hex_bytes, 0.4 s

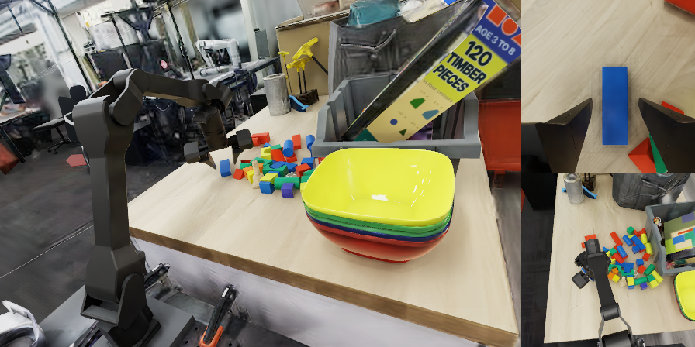R -180 330 741, -7 93 37, 99 1 17, 54. Camera 353, -10 46 88, 98 21 0

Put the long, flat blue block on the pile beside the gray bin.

8067FF8237F37FF812D20
